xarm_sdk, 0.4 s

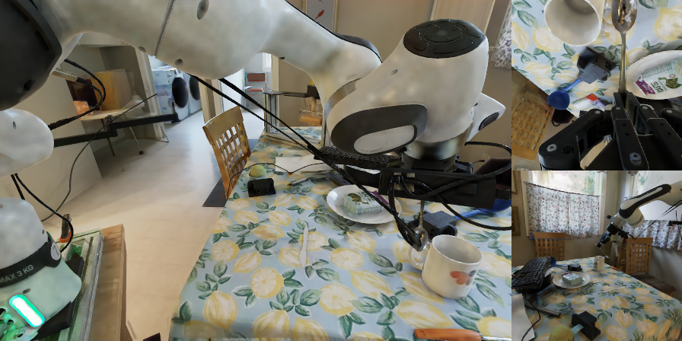R 770 -257 210, 55 24 -80, -54 83 -12, 11. Camera 289 -526 482, 35 83 -43, 91 -41 -6
arm.set_servo_cartesian([770.4, -257.2, 209.8, -171.3, 35.8, -142.2])
arm.set_gripper_position(108)

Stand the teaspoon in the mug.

arm.set_servo_cartesian([810.5, -292.7, 240.1, -179.5, 52.4, -161.6])
arm.set_gripper_position(0)
